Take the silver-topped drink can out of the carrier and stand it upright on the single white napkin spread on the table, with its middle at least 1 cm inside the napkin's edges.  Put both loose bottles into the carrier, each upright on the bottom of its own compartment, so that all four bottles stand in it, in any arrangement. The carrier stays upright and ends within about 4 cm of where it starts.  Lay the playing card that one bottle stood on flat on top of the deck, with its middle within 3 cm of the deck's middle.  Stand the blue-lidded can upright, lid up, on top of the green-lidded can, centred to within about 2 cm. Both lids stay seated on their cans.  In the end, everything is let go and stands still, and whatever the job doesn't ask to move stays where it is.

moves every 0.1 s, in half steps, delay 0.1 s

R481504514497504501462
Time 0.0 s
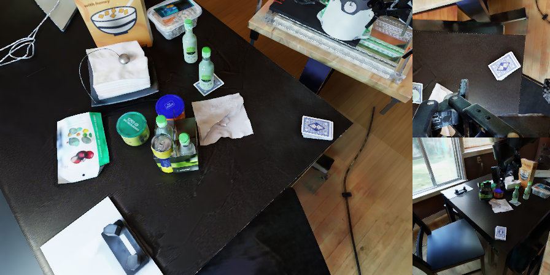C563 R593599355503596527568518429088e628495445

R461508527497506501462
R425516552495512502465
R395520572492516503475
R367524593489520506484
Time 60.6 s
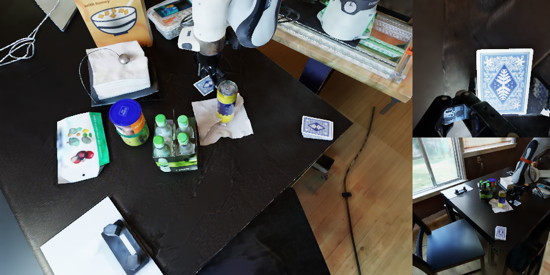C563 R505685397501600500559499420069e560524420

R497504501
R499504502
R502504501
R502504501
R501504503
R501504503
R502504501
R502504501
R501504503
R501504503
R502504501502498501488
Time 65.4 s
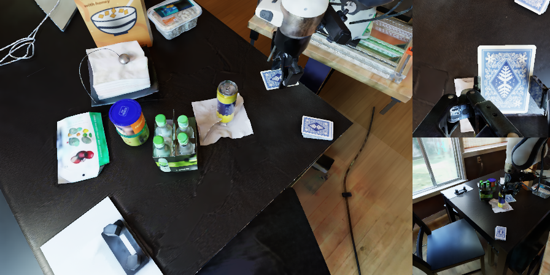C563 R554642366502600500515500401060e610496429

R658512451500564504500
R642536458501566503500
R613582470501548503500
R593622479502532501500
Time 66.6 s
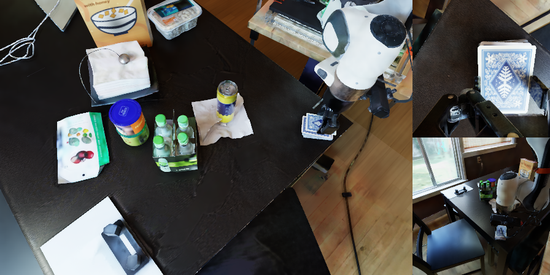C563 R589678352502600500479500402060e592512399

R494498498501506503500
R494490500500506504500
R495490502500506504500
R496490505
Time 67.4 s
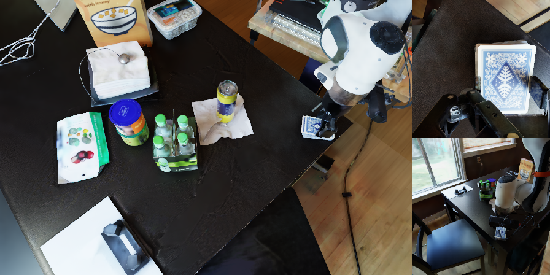C563 R589679351500600500477500403060e592514396

R500494506
R501496509
R503498510
R501500509
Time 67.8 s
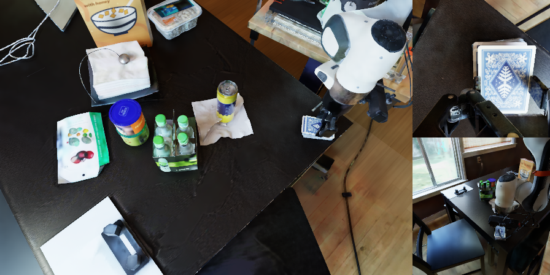C563 R588678351500600499476499403060e593514397

R500500504
hold
hold
hold
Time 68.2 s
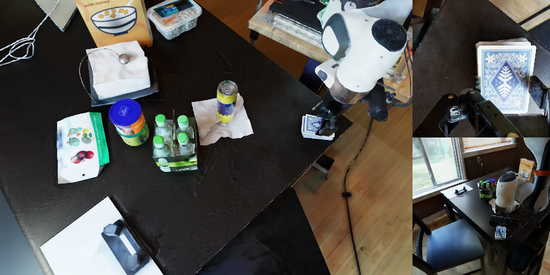C563 R588678352500600500477500403060e593513397

hold
R500506500
R500510500
R501514498
R501518498
R503518497499500497515
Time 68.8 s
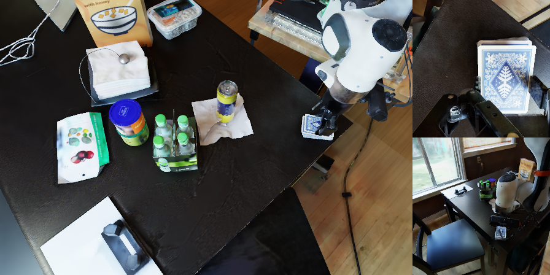C563 R588678352499600501477500403060e593513397

R503518497499500497515
R502498494499500497514
R502476494497500497505
R502440494
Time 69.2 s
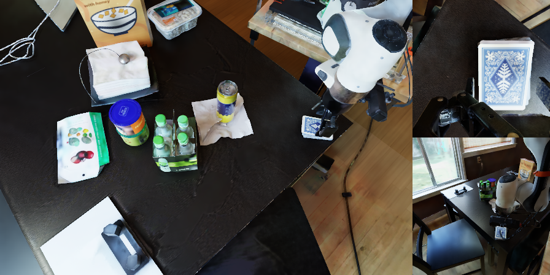C563 R588679352499600501477501403075e594513397

R500406496
R490390492
R484386487
R482410486
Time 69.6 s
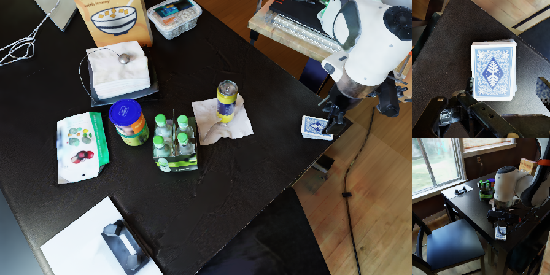C563 R589666349501600500475500403075e596506408

R486434486
R492464493
R496486499
hold
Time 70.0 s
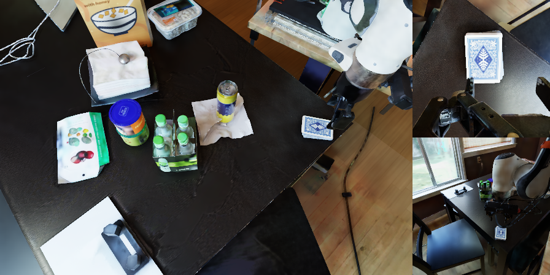C563 R587657347499600500476500403075e602501415

hold
hold
hold
R500500496
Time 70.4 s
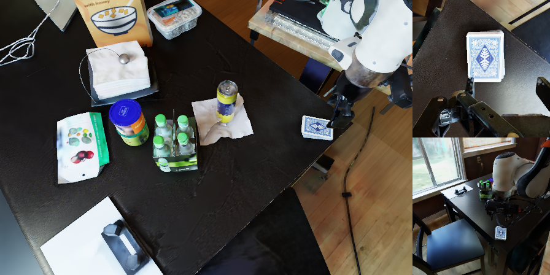C563 R587657347499600500477500403075e602501415

hold
R501502496
hold
hold
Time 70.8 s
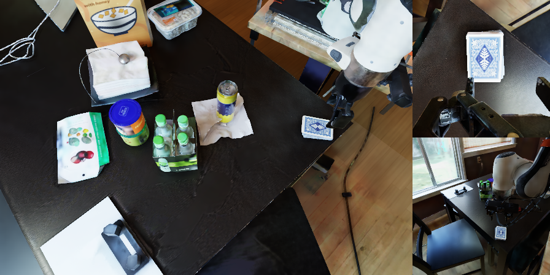C563 R587657347500600500477500403075e602501416

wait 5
R500500496
R498500495
R498500495
R498500495
hold
hold
hold
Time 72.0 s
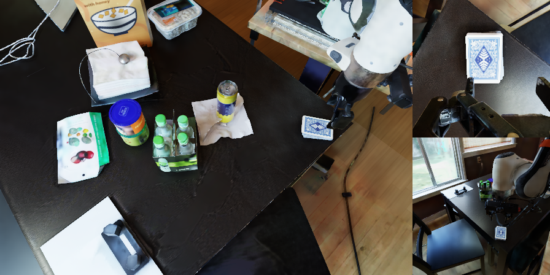C563 R587657347501600500477500403075e602501415

hold
hold
hold
hold
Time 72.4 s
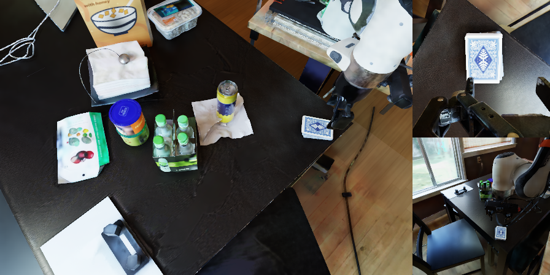C563 R587657347501600500477500403075e601501415

hold
hold
hold
hold
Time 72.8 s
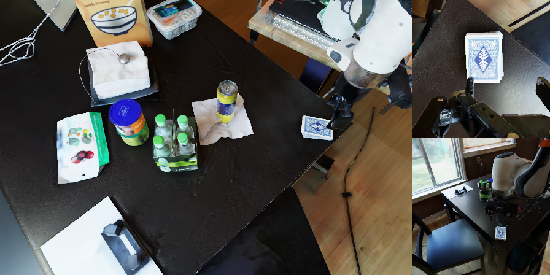C563 R587657347501600500477500403075e601501415

hold
hold
hold
hold
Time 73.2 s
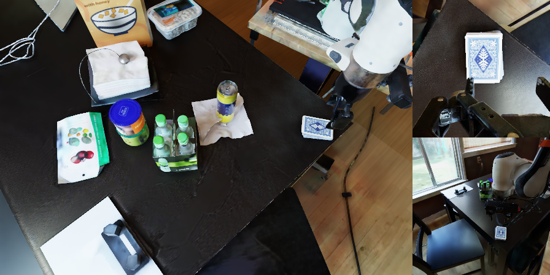C563 R587657347501600500477500403075e601501415

done
